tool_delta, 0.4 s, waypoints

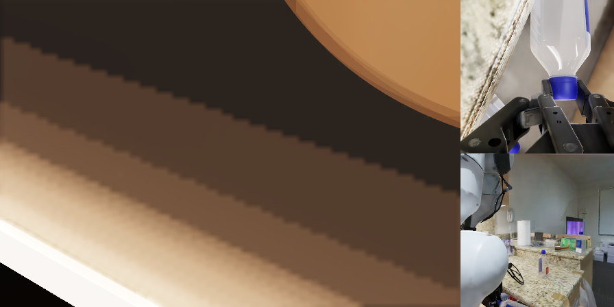R 77 788 702, 9 94 32, 99 -6 -12, 30. Camera 741, 0 63 78, 100 0 0

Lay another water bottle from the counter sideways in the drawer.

R492493516503511459470
